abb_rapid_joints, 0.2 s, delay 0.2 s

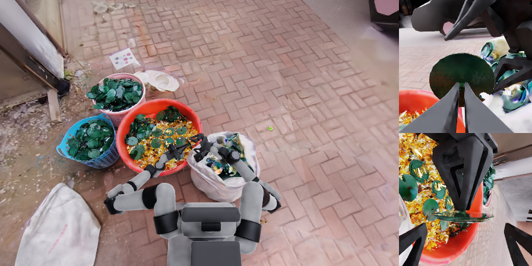R joints -3 36 -29 -127 -46 -16 -42, 439 49 642, 41 80 -43, 41 26 87, 89. L joints -15 64 -48 -104 40 -39 -23, 438 89 625, 48 -87 3, -87 -49 -11, 6. Camera -86 42 1755, 47 -3 -88, -5 -100 1
T_ROB_R: MoveAbsJ [-3.4,36.1,-28.7,-127.4,-46.0,-15.7,-41.6], vmax, fine, tool0;
T_ROB_R: g_MoveTo 88.9;
T_ROB_L: MoveAbsJ [-14.6,64.3,-47.9,-104.3,39.9,-38.6,-23.1], vmax, fine, tool0;
T_ROB_L: g_MoveTo 5.9;

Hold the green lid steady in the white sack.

T_ROB_L: MoveAbsJ [-14.3,64.1,-48.3,-105.6,38.2,-39.4,-20.6], vmax, fine, tool0;
T_ROB_L: g_MoveTo 3.0;
